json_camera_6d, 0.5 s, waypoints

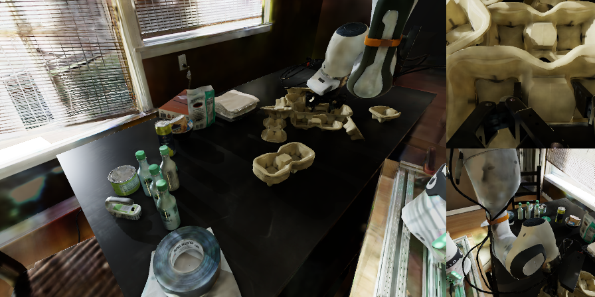R 384 -146 876, 12 50 86, 97 11 -20, 58. Camera 540, -4 -81 -58
{"arm": {"position": [0.384, -0.146, 0.876], "rotation": [0.192, -0.860, 0.473, 0.973, 0.106, -0.203], "gripper": 0.058}}

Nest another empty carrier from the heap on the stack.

{"arm": {"position": [0.341, -0.117, 0.833], "rotation": [0.696, -0.611, 0.378, 0.698, 0.452, -0.555], "gripper": 0.018}}
